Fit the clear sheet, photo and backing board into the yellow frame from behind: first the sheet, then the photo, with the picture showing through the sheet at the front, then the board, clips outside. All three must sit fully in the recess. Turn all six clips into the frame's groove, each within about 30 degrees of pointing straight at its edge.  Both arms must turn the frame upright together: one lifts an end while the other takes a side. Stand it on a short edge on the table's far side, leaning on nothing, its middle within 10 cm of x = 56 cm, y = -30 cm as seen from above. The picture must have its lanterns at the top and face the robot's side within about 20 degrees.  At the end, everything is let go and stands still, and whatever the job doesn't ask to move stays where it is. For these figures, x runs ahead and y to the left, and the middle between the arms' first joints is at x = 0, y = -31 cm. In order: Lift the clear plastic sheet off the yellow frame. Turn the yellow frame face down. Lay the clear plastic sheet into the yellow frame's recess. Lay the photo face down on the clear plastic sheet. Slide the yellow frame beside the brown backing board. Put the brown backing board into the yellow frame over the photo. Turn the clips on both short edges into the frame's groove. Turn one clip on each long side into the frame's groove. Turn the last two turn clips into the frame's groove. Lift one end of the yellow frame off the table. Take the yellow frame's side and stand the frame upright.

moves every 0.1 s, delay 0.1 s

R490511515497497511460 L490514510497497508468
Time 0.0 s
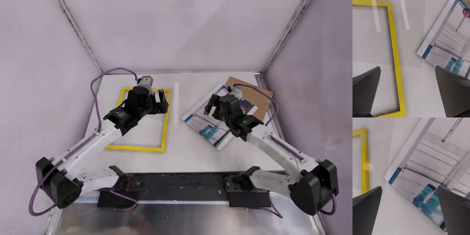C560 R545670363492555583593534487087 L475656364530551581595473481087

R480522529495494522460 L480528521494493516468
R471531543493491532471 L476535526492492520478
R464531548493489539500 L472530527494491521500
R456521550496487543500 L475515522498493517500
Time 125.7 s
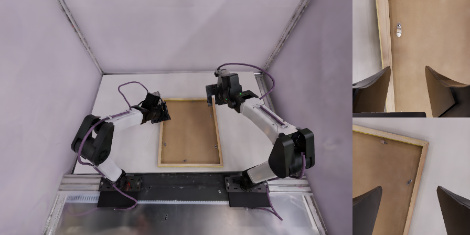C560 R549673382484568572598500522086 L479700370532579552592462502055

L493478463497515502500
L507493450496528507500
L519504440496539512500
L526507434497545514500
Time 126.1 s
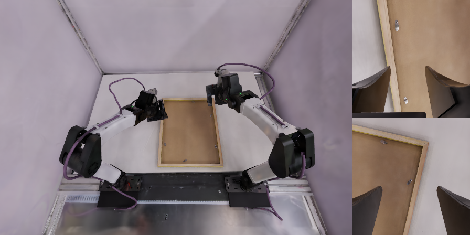C560 R549673382484568572598500522086 L477691365536577553593464489055

R490506509500485500500 L528506433499547514500
R480512518500471499500 L525505435500547514500
R471520527500458499500 L523507436500547514500
R462524534501450500500 L522509436500547514500
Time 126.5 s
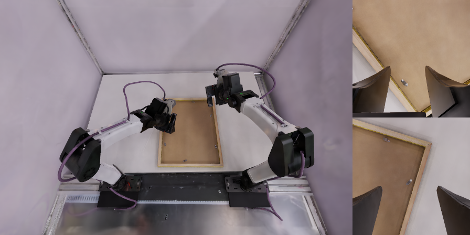C560 R549675383477569568595500532086 L488694348544582537583479448055

R456524537503446502500 L522509437500546514500
R453522537505444503500 L523510438500546514500
R452523534506443504500 L523511440500545515500
R454528530504442503500 L524510443501544515500
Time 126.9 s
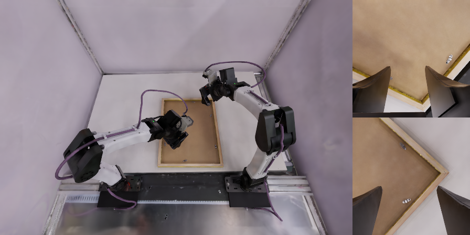C560 R539684395450570550571500570086 L497697330545587521553493415055

R456535524502445503500 L524510447501538513500
R459541519500449503500 L522511450501532511500
R467540508498460503500 L515511460500523509500
R473536499496470503500 L511510469499516507500
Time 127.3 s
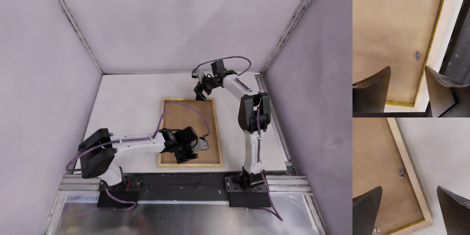C560 R528694409432569526531496595086 L507703313540591507515501401055

R478527490495479503500 L507505479498510505500
R481518491495484504500 L506502484498506504500
R482512491496488505500 L506498488498504502500
R483511491495490505500 L505497490498503502500
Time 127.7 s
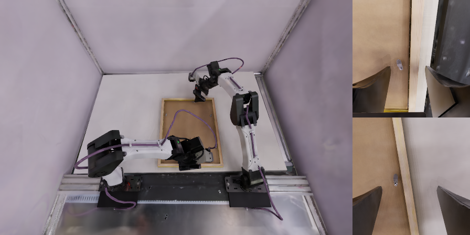C560 R525702412430570513515496599086 L510707307535593504503503400055

R485511488495492504500 L503495493497502501500
R485508489495494504500 L502494496497501501500
R486507488495495504500 L501494496497500501500
R486507489495495505500 L501494496497500501500
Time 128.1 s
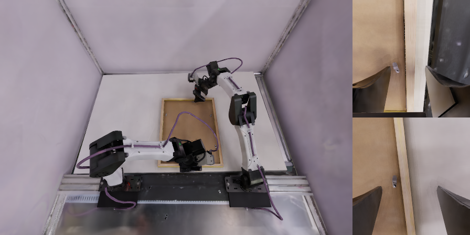C560 R525703412429570511511496599086 L510707305535594504502503400055

R486507489495495505500 L500494496496500501500
R487506490495495505500 L499495496496500501500
R488506491496496504500 L496498496497500502500
R492504494497497503500 L495500496497500502500
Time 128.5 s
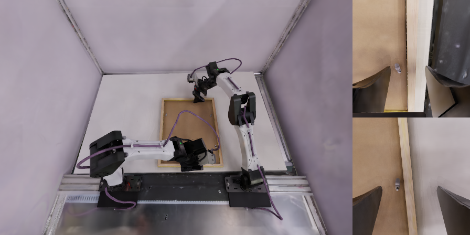C560 R523704411427568508509498600086 L512706306536593504502503400055

R496501496 L496501496497500501500
L498500498
hold
R502499502
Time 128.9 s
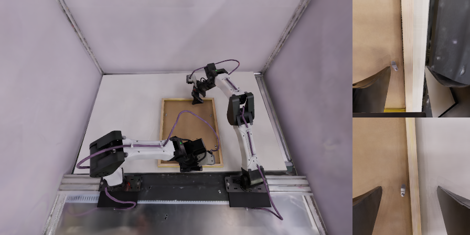C560 R521705409426567504507501600086 L511706304534594501501501400055

R502500502
R502500502
R502500502
R501500502
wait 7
R502505504 L497504501501500500530
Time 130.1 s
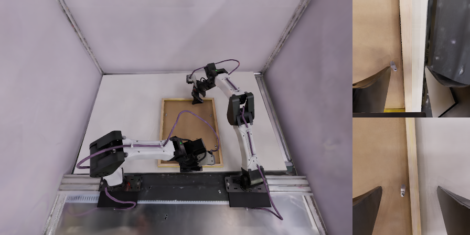C560 R521704409425567504506501600086 L511706304534594501501500400055

R503508506 L495508501501500500530
R503510507 L494510502501500500521
R502511504 L495509502
R503511502 L499507503
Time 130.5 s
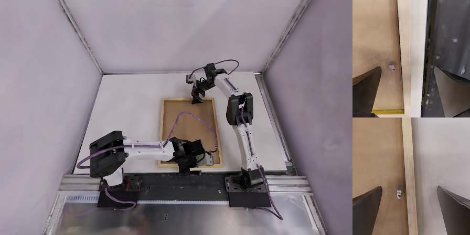C560 R520706410425566505506500600086 L509708304533594500501500400085

R503509501 L501507504
R503508501 L501508503
R503510501 L499509503
R503512500 L499511503
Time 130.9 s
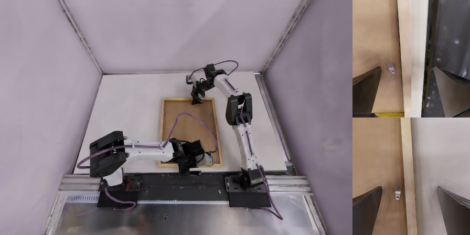C560 R520707411425566505506500600086 L510709304535594501501501400085

R503512499 L498510503
R504513498 L498508503
R504511497 L498508502
R504511497 L497508502
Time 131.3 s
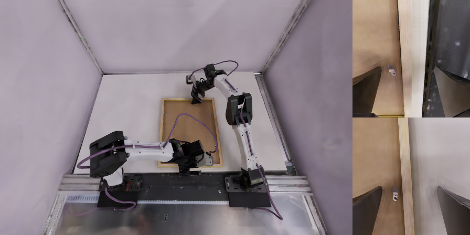C560 R520708411425566506506499600086 L510710304536593501501501400085

R504511497 L497508502
R504511496 L496508502
R504510497 L496508502
R504507498 L497506501
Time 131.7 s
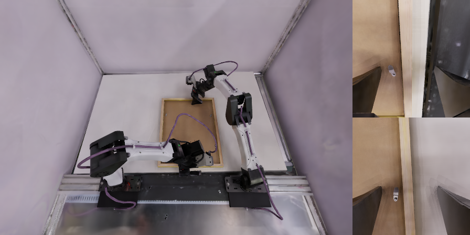C560 R520709411425566505506500600086 L510710304536593501501501400085

R503503500 L498505501
R503503500 L498505501
R503503500 L498505501
R502502500 L497505501
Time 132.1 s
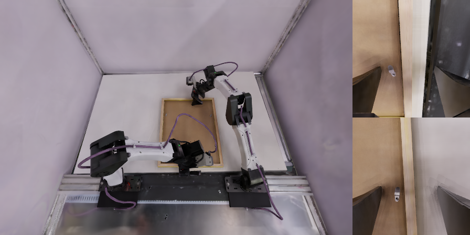C560 R520710410425566504506501600086 L510711304536593501501501400085

R502502500 L498505501
R502502500 L498505501
R502503500 L498505501
R502503500 L498505501
R502497500 L498505501
R502491500 L498505501
R504491500 L498505501
R505491500 L498505501
R505491501 L498505501
R505493501 L498505501
R505495502 L498505501
R505497502 L498505501
R505499501 L498505501
R505501501 L498505501
R505502500 L498505501
R505502500 L498505501
R505502500 L498505501
R505502500 L498505501
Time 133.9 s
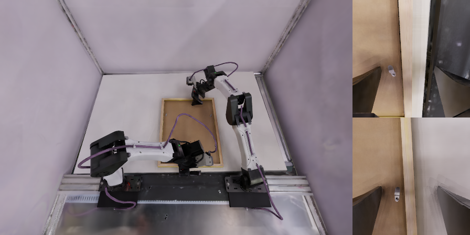C560 R520710410424565504506501600086 L510711304536593501501501400085

R505503500 L498505501
R505502500 L498505501
R505502500 L498505501
R505502500 L498505501
R505503500 L497505501
R505502500 L498505501
R505502500500501497460 L498505501500500502460
R505502500500501497460 L497504501500500502460
R505501502501501497460 L497504500500500502460
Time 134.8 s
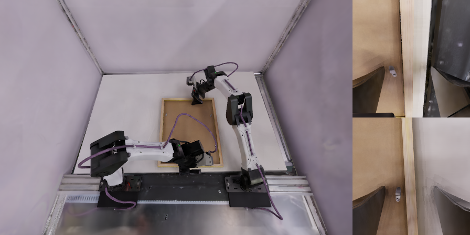C560 R520710410424565503506502600062 L510711305536593502501502400060

R505501503502501497467 L496504496498501502467
R505501504502501497472 L496504495497501502472
R506501506503501497484 L494504493496501502484
R505502500500501497500 L493503497498499503494
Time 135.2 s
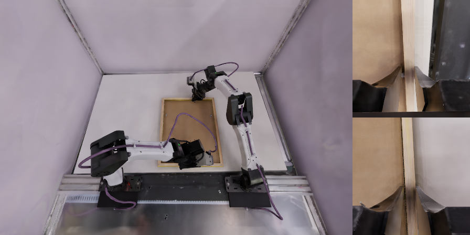C560 R521710411424565504506500600018 L510711305537593502500502400019

R505501499 L492503498499499503500
R505501498 L492503498499499503500
R505501498499501498500 L492503498499499503500
R505501498499501498500 L492504498499499503500
R505502498499501498500 L492503498499499503500
R505502498498501497500 L492503498499499503500
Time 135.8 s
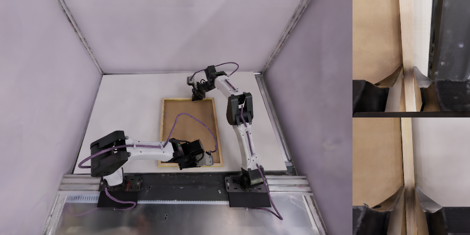C560 R521710411424565505506499600017 L510711305537593501499502400018

R505501498498501497500 L492504498499499503500
R505501498498501497500 L492503498499499503500
R505501499499501498500 L492503498499499503500
R504501500 L492504498499499503500
R505500499499501498540 L492502498499499503540
R505498498498501497540 L492500498499499503540
R504493496497501498540 L492495500500499503540
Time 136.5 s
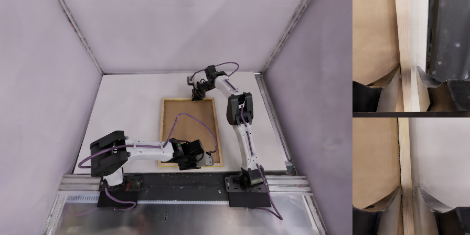C560 R521709413424565507506496600041 L511710304537593499499499400041

R503488491494501498526 L492490502502498503525
R502483489494501499522 L492484503502498503520
R500478489494501500510 L492479504503498503510
R497478493496500502500 L495479505503498502500
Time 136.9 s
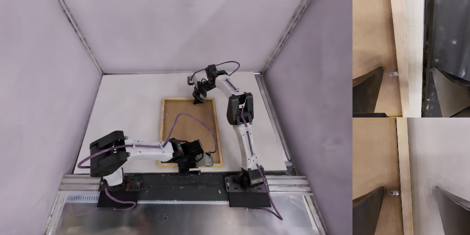C560 R524709412427568507507497600080 L509710303535594497499498400079

R495477496498500503500 L499479506503498500500
R493477499499500504500 L504479507504498497500
R492480499499499505500 L507479508504498496500
R492480499500499505500 L509479508504499495500
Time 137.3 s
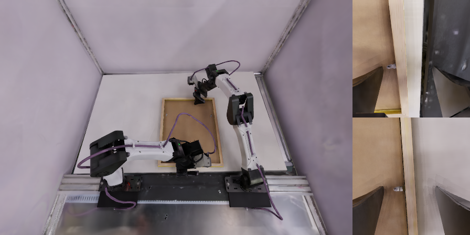C560 R525708411429570505507500600080 L506710302530595497499497400079

R491482499500499505500 L509479508504499495500
R492486498499499505500 L509481507504499495500
R492487498499499505500 L507486506503499496500
R492489499500499505500 L503494504
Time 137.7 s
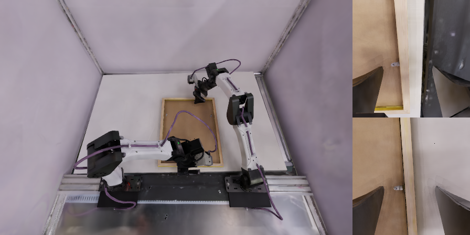C560 R524706411429570506507499600080 L508706304534594499499499400079

R494496497499499504500 L500501501
R496500497 L498503500
R498501497 L499503500
R499502498 L499503500
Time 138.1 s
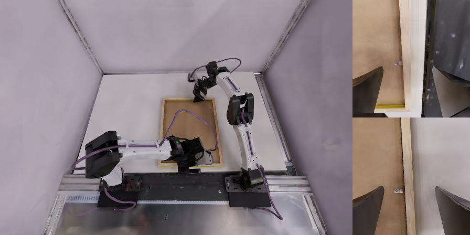C560 R523703411426567505506499600080 L509704304535594500500501400079

R500502499 L499503499
L499503499
L499503499
L499503499
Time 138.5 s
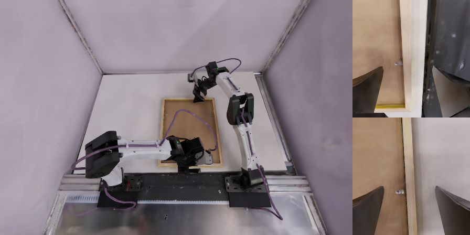C560 R523704411426567504506500600080 L508705304535594500500501400079

L499503499
L499503499
L499502500
L499502500
L499502500
L499502500
L499502500
L499502500
R501490497500500499506 L491499507498486502507
R503480494500500499506 L482496515496473504507
R504471491500500499505 L473493521494461505505
R505461489 L468491524493455507500
R512461485496513495500 L466490522493453507500
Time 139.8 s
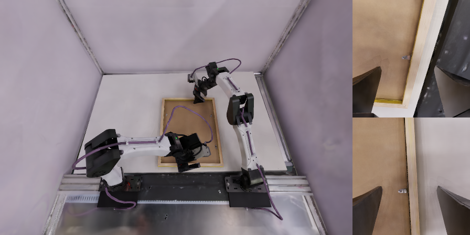C560 R523704409426567503506503600086 L504705310531595504523497403085

R520463482493525490500 L466488521493453506500
R527471479489536485500 L467488522494452505500
R529476487490541483500 L468488523494452505500
R530487492489545481500 L468489523494452505500
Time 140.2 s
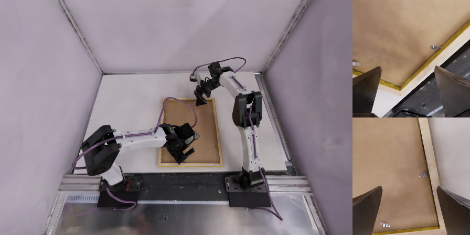C560 R529697400433574507527515595086 L494705318520598509564494424085

R530498490487546480500 L468490522494452506500
R531504486485547479500 L468491524495452506500
R533503483485547479500 L467493526495453506500
R535500482486547479500 L471497525496461505500
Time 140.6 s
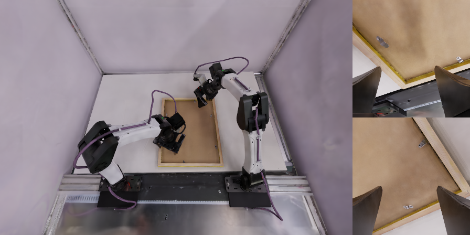C560 R536699394453587516564521574086 L484705326509599509592495462085

R537498480486547478500 L474502522497470505500
R539500474485547478500 L481504515498480504500
R540504469484547478500 L486503511499486503500
R538507469486539481500 L491501508499490502500
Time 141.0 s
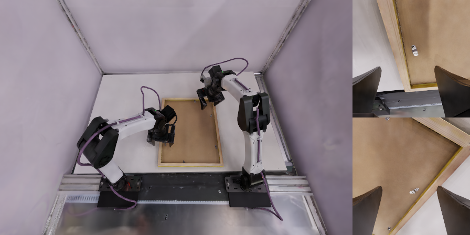C560 R545702389477596515592516537086 L476706333503600507600498492085

R535508472490531483500 L493500506499493502500
R529504480494522487500 L495500503500496502500
R526500486497516489500 L497498502500498502500
R522494494500512491500 L499497501
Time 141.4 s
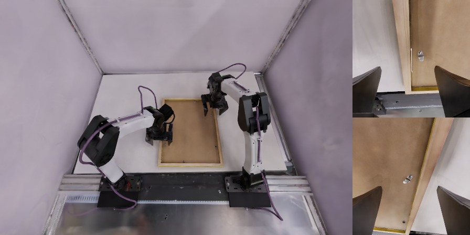C560 R551709379492600505599508509086 L474707334502600506600498498085

R520492497501509492500 L499497501
R516490500502506493500 L499497501
R514489501503504494500 L498497501
R513488502503503495500 L499497501
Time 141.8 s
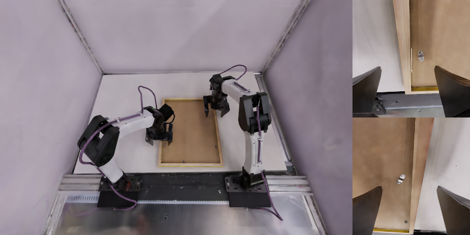C560 R553710378495600504600505502086 L474707334502600506600499499085

R513488502503502495500 L499497501
R513488502503502495500 L500497501
R513488502503502495500
R511489502503501496500
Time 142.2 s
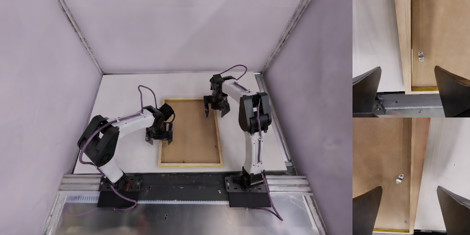C560 R554709378496600505600504501086 L474707335501600507600499499085

R508493500502501497500
R504498498
R502502497
R500503497
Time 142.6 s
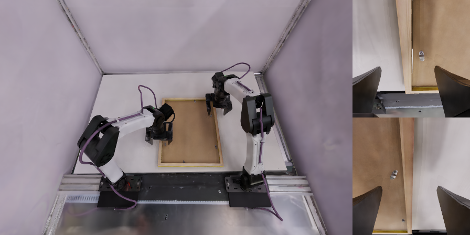C560 R556706379499600508600501500086 L474706335500600507600500500085

R499503498
R499503499
R499503499
R499503499
R499503499
R499502500
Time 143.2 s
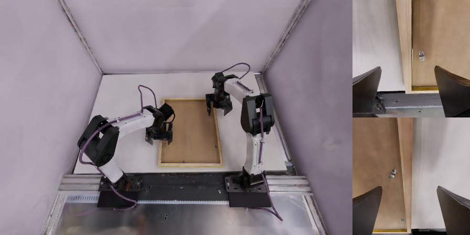C560 R556706378500600508600500500086 L474706335500600507600500500085

R499502500
R499502501
R498502500
R499502500
R499502500
R499502500
R499502500
hold
R498506500 L499505500
R497510500 L498509499
R497512499 L497511498
R496512501 L497513498
R497512503 L497514498
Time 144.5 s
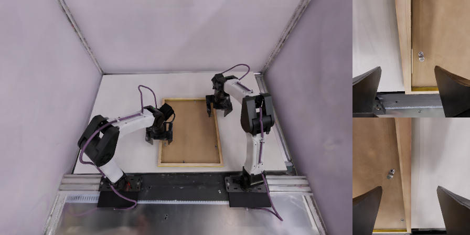C560 R557708377500600506600500500086 L474707335501600507600499500085

R497511504 L496515497
R498511504 L496516497
R498511503 L496516496
R498512503 L496516497
